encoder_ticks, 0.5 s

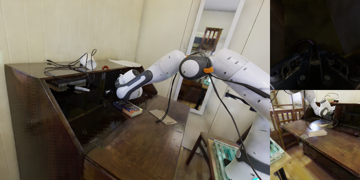R joints -15 62 1 -75 4 184 -4, 861 -237 24, 69 -18 -70, -25 -97 0, 17. Camera 341 583 428, 32 -89 -32, -91 -39 17
1875,2749,2054,1196,2096,4137,2005,17

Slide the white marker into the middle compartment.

1870,2672,2061,1090,2097,4166,2000,17
